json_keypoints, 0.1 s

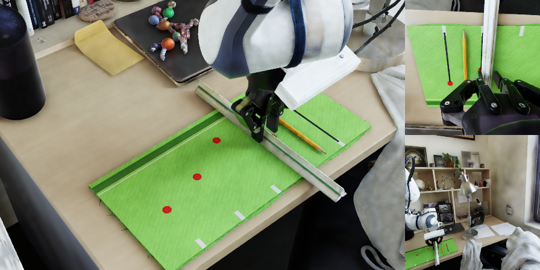R 526 200 29, 0 0 -100, -77 63 0, 31. Camera -151 173 701, 69 13 -71, 18 -98 -1
{"arm": {"points": [525.4, 199.6, 148.8, 545.2, 183.9, 28.8, 506.0, 215.9, 28.8]}}

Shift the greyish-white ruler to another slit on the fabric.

{"arm": {"points": [524.4, 199.2, 152.1, 544.2, 183.6, 32.1, 505.4, 215.4, 32.1]}}
